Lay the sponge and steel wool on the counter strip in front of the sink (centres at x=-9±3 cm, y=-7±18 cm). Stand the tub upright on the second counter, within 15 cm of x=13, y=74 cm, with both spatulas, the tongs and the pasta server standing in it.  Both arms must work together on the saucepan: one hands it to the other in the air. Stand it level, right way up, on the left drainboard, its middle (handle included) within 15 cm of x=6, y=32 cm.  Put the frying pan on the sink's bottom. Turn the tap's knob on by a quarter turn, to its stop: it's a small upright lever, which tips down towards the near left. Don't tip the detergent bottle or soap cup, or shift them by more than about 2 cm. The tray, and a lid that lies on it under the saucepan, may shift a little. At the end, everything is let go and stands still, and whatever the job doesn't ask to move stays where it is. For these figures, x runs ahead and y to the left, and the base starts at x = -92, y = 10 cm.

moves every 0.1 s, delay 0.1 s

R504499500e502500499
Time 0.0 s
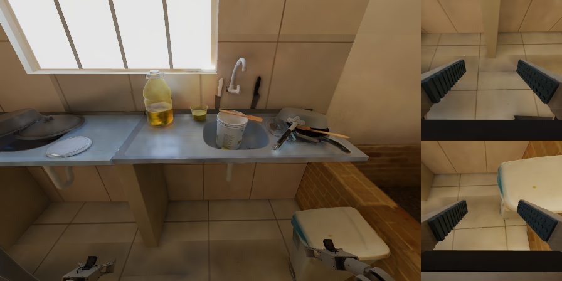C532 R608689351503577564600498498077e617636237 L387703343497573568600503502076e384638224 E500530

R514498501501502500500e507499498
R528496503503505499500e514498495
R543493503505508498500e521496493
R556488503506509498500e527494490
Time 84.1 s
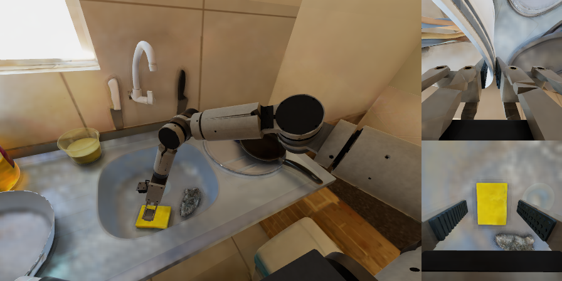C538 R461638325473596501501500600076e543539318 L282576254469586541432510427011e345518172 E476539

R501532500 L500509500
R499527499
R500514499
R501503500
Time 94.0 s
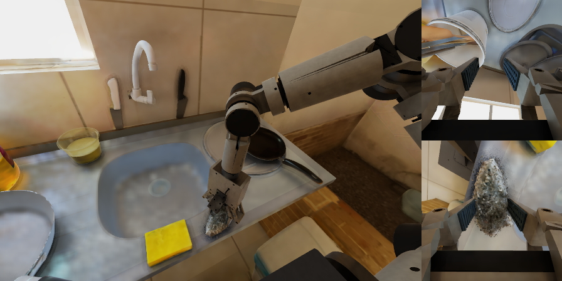C538 R516618311500600500421500562050e571505316 L291551231469586540432510427041e357509159 E476539

R500500500500501500527
R500499500500501500527
R500499500500500500524
R500499500500500500507
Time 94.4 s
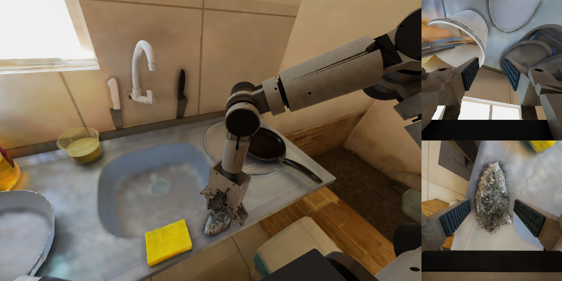C538 R516617311500600500422500562072e571505315 L291551231469586540432510427041e357509159 E476539

R500484500
R500468500
R512464513503499503500
R525466526505497506500
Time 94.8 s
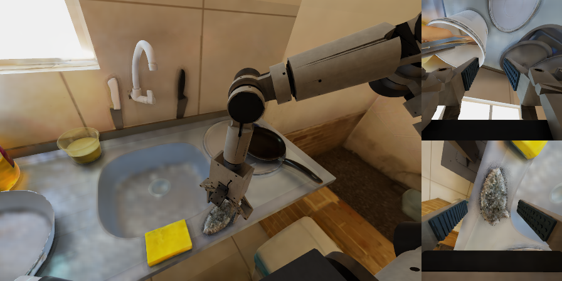C538 R517609312499600500421499562076e576502314 L291551231469586540432510427041e357509159 E476539

R536476536505496508500
R542485542506495510500
R545488542507495510500
R545488542507496509500
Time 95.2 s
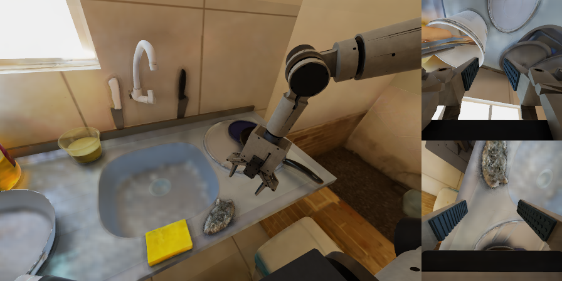C538 R533600328486599509418484555076e603498315 L291551231469586540432510427041e357509159 E476539

R544488542506496509500
R544489542506495510500
R545492543506496510500
R545494543506496509500
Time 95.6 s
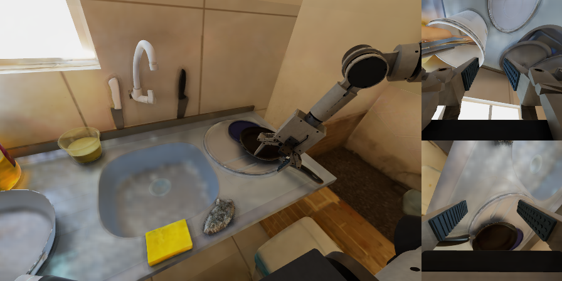C538 R555595349470594518418465545076e637508313 L291551232469586540432510427041e357509159 E476539

R545497543506496509500
R545500543505497509500
R546503543505497508500
R545506543505497508500
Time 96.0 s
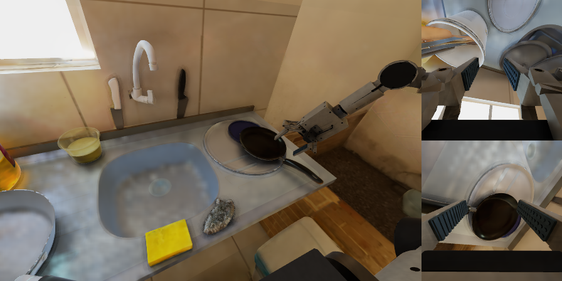C538 R572594365458588523420452536076e655520308 L291551232469586540432510427041e357509159 E476539

R545507543505497508500
R546507542505496508500
R527504524502498504500
R507502505
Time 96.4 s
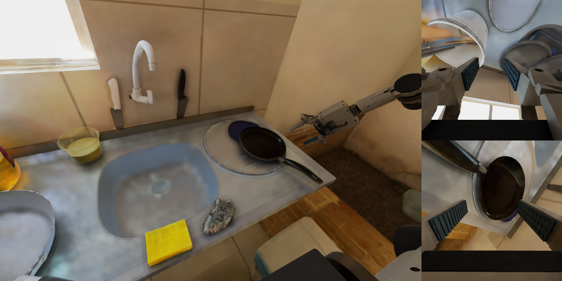C538 R590597383448581527424441527076e663529305 L291551232469586541432510427041e357509159 E476539

hold
hold
hold
R499509499500500500460
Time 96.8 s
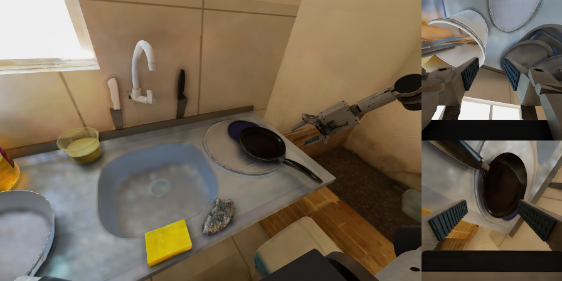C538 R591597383448581527424442527076e663530306 L291551232469586540432510427041e357509159 E476539

R498519498500499501460
R497523498500499501460
R497523498500500500472
R496519499499499499487
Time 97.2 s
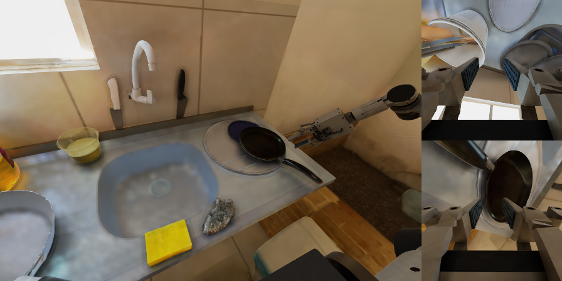C538 R590604383447580527424441527030e664531306 L291551231469586540432510427041e357509159 E476539

R494516500499499500495
R493513502
R493511502
R493510503
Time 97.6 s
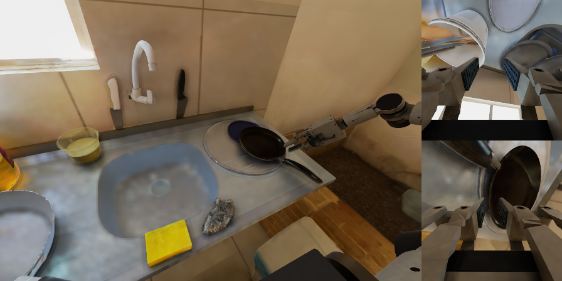C538 R587611384446580526424441527021e662532309 L291551231469586540432510427041e357509159 E476539

R493510503
R496506501
R499502499
hold
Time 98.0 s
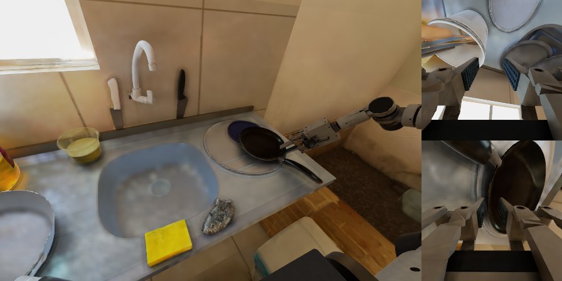C538 R585614384446580526424441527021e661532311 L291551231469586540432510427041e357509159 E476539

hold
R500500500500500500479
R500500500500500500479
R500500500500500500489
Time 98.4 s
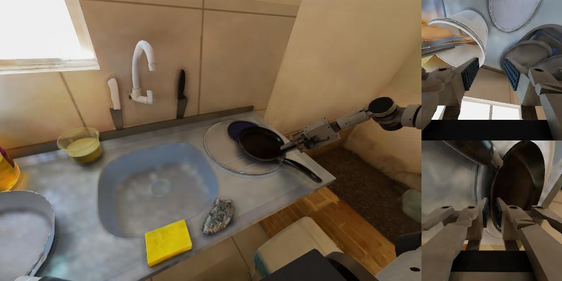C538 R585614384446580526424441527007e661532311 L291551231469586540432510427041e357509159 E476539

hold
hold
hold
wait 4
R499484501500498500498
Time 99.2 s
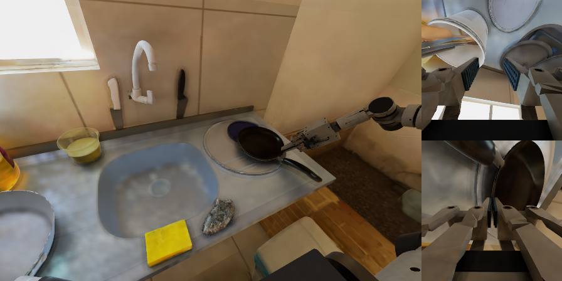C538 R585614384446580526424441527003e661532311 L291551231469586540432510427041e357509159 E476539

R498468502500497500498
R478467498500495500498
R460473491500493501499
R452480488500492501499
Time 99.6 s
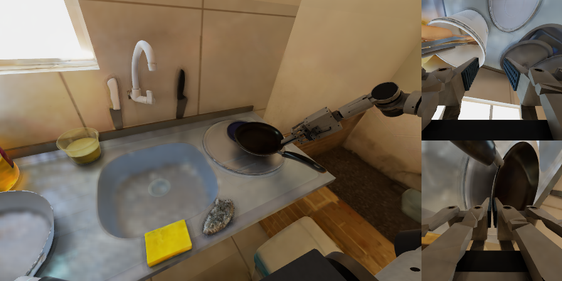C538 R576602383445581521422441521003e657529314 L291551231469586540432510427041e357509159 E476539

R450485487499492501499
R449489486499492501499
R449493486499493500499
R448496486499493500499
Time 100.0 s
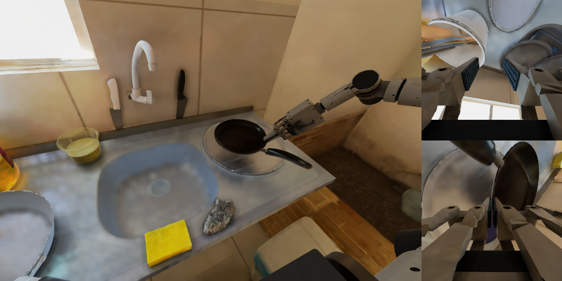C538 R557597378442580514421440513003e648525321 L291551231469586540432510427041e357509159 E476539

R448498485500492501499
R448501485499492501499
R448503485499493500499
R448503485499493500499
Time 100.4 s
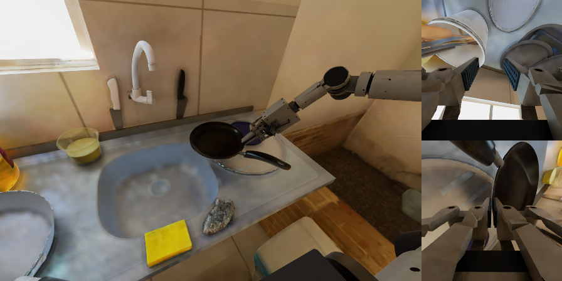C538 R535597372440580507420440505003e634523329 L291551231469586541432510427041e357509159 E476539

R448503484499492501499
R448504485499493501499
R448504485499493501499
R448503484499492501499e454500509
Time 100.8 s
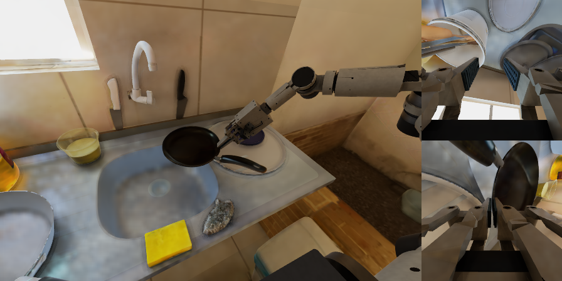C538 R512599366439579499421439497003e617524337 L291550231469586541432510427041e357509159 E476539

R449503484500492500499e452501506
R450507486500493500499
R449510485499493501499
R455522487499494501499
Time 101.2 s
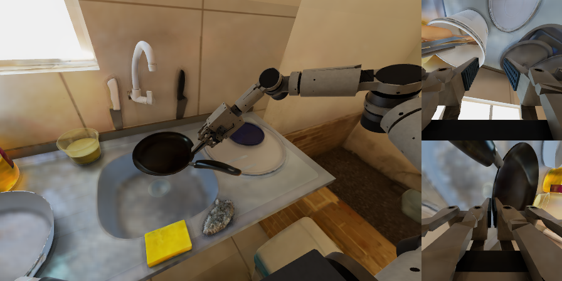C538 R490601360439579492422439488003e598527340 L291551231469586540432510427041e357509159 E476539

R461533489499495500499
R473543492499496500499
R482549495
R488552497499498500499
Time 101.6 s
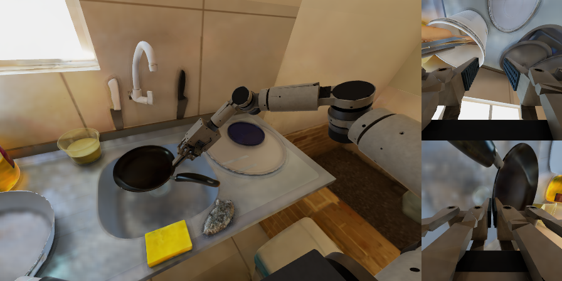C538 R476617356439579487423438483003e583538343 L291551231469586540432510427041e357509159 E476539

R490552497
R494529498
R498507499
hold
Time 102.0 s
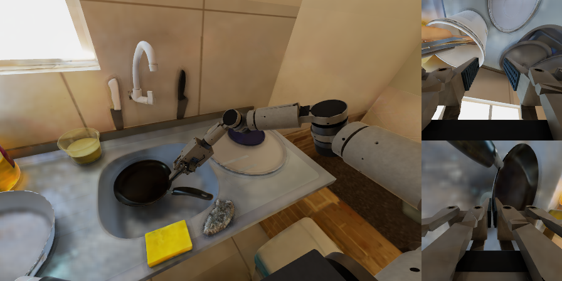C538 R473633355440579486423438482003e578550344 L291551231469586540432510427041e357509159 E476539

hold
hold
R500510500498500501499
R501521500496501501499
R501524499496501500499
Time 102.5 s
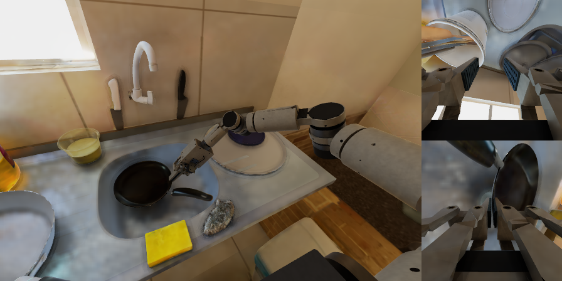C538 R473636355439578484424437484003e578553345 L291551231469586540432510427041e357509159 E476539

R501523499497501500499
R500520499
R500516500
R500508500
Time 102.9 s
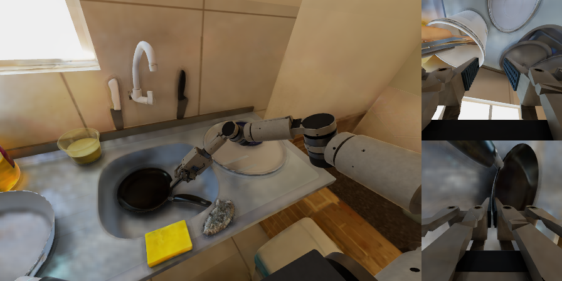C538 R473645355439577482424437487003e577560345 L291551231469586540432510427041e357509159 E476539

R500502500
hold
hold
R500500500500500500521
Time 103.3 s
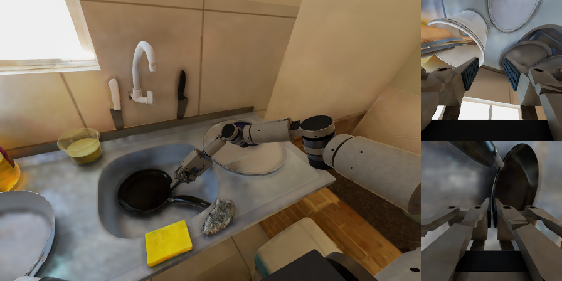C538 R473646355439577482424437487003e577561345 L291551231469586540432510427041e357509159 E476539

R500499500500500500521
R500499500500500500516
hold
R507486502
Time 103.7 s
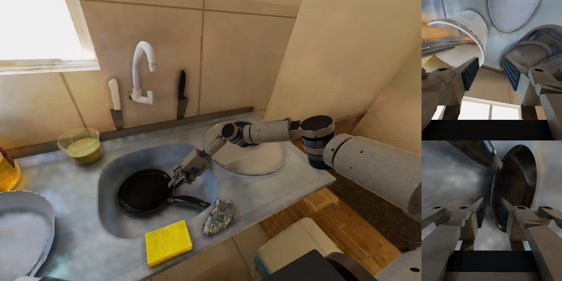C538 R473646355439577482424437487022e579559345 L291551231469586540432510427041e357509159 E476539

R514472505
R512465510502512501500
R508461512503524501500
R508461512503527500500
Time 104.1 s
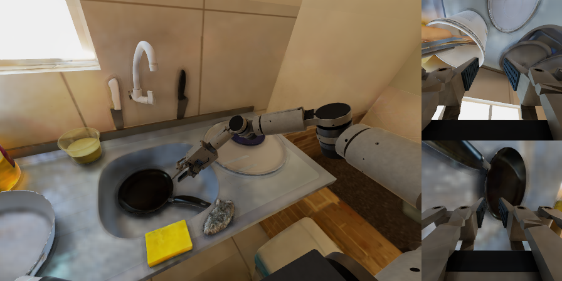C538 R477632359436577495423436500022e583545344 L291551231469586540432510427041e357509159 E476539

R506462513503529500500
R505461513503529501500
R505461514503529502500
R503460515501528506500
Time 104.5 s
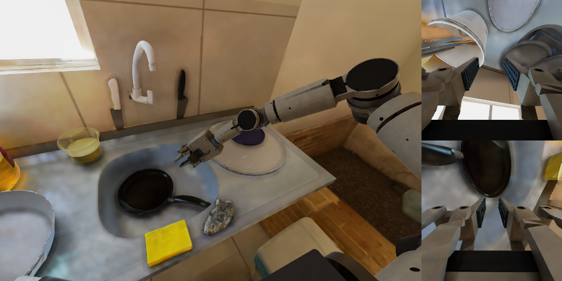C538 R479618364438575523430434529022e581523334 L291551231469586540432509427041e357509159 E476539

R501459516501527510500
R499460517500526514500
R498461518500524517500
R498462518498521520500
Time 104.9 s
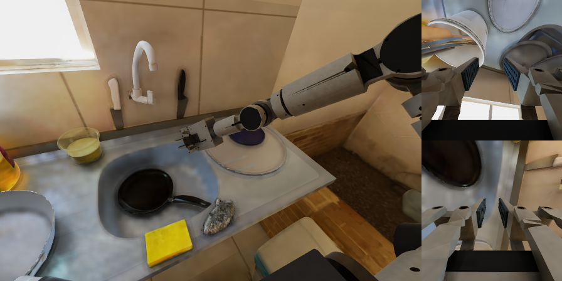C538 R479600371440564548461424553022e573506317 L291551231469586540432509427041e357509159 E476539

R498462517497519522500
R498465517492513524500
R497469516488506526500
R497474516485500527500
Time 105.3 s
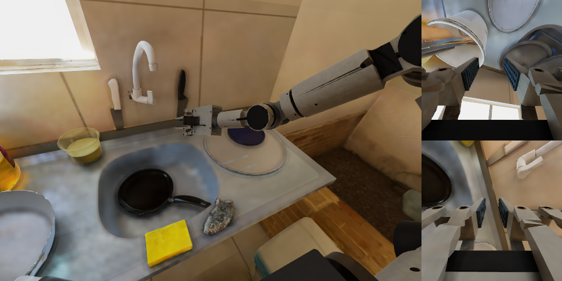C538 R477584378433547558502424565022e579506318 L291551231469586540432510427041e357509159 E476539

R498478514484495526500e564551559
R500480516484494526500e560567551
R499480516485494526500
R497483516484494525500
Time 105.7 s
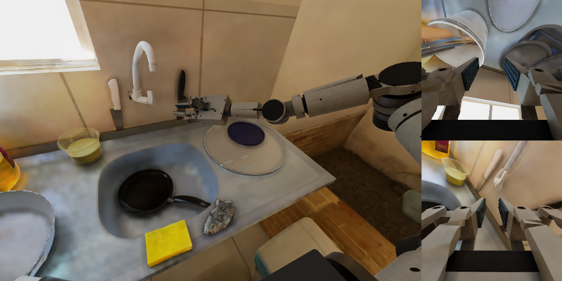C538 R475573383414528542522446581022e602527340 L291550231469586540432510427041e357509159 E476539

R495485517484497524500
R496491512490495515500e491493499
R478494512488491516500
R461496515484487519500e442497499
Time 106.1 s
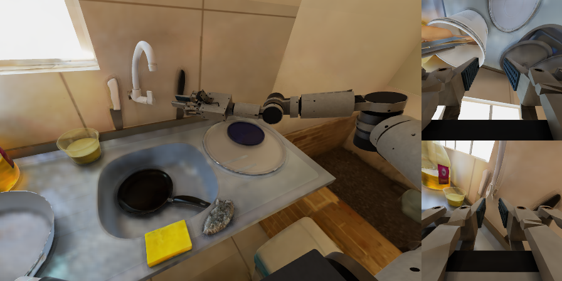C538 R473568388407511536531465588022e606541346 L291551231469586540432510427041e357509159 E476539

R466501509486488514500e450499499
R477505500491490507500e466499498
R490505498496495502500e485500499
R498502500
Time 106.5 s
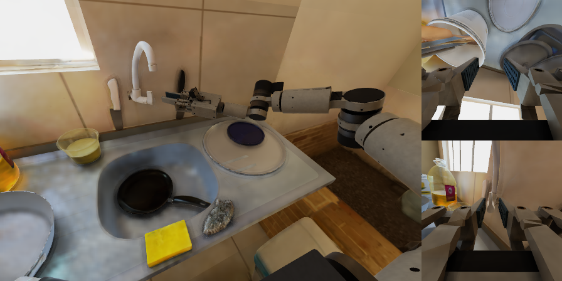C538 R464567391403500526525480595022e594541346 L291551231469586540432510427041e357509159 E476539

R500500500
hold
hold
R490500502500500500513
R480500505500500500513
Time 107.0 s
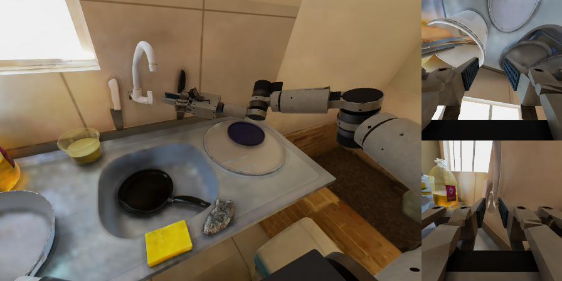C538 R463567391403500526525481595024e592541345 L291551231469586541432510427041e357509159 E476539

R474500505500500500509
R473501505e460494489
R477501504e463493487
R481501504
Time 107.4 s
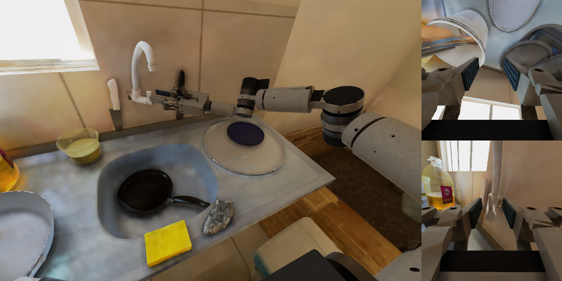C538 R452567394403500526525481595034e580540343 L291551231469586540432510427041e357509159 E476539

R489500502
R497500500
hold
hold
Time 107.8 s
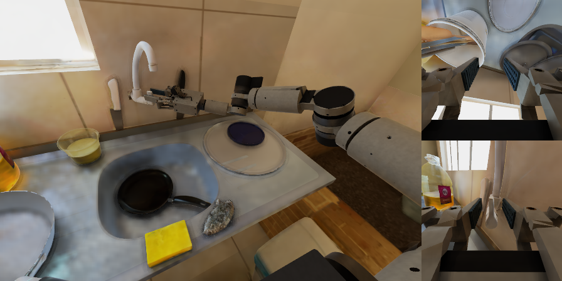C538 R449567394403500526525481595034e574540341 L291551231469586540432510427041e357509159 E476539

R500500500500500499466
R500500500500500499466
R500500499500499500477
R500501500500500500493
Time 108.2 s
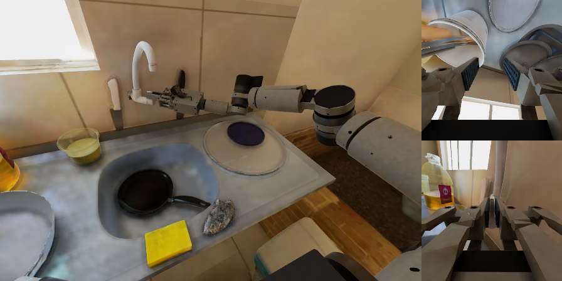C538 R449567394403501525524481595008e574540340 L291551231469586540432510427041e357509159 E476539

R500500501500500500493
R500500500500500500493
hold
hold
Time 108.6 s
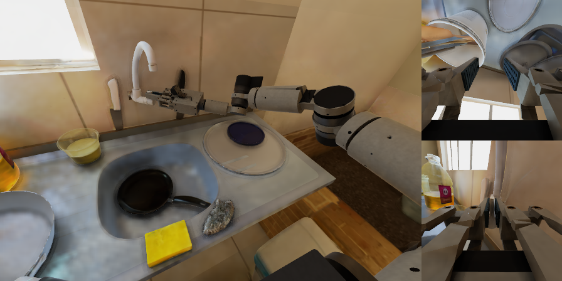C538 R449567394403501525525481595008e574540341 L291551231469586540432510427041e357509159 E476539

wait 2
R500501499505500499493
R499501497511499497493
R499502496519499495493
R499503495525500494493
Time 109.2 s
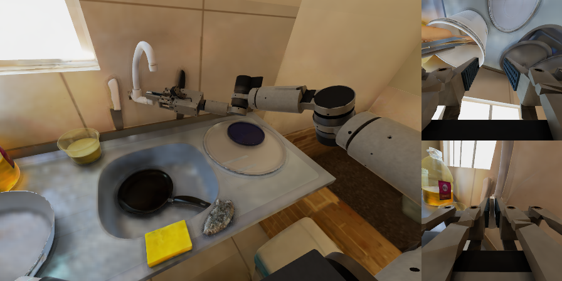C538 R448568393403501524522463590008e574540341 L291551231469586540432510427041e357509159 E476539

R499504494527500493493
R498505494528500493493e496497497
R498505495528500493493e495497497
R499506496528500492493
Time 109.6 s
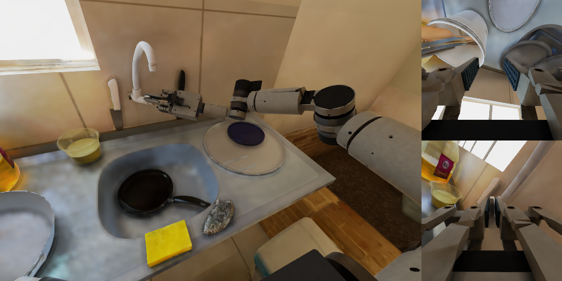C538 R448569391403501525518431570008e574540340 L291551231469586540432510427041e357509159 E476539

R499506497528499493493
R500507497529499493493
R500507498528500493493
R500507499526500493493
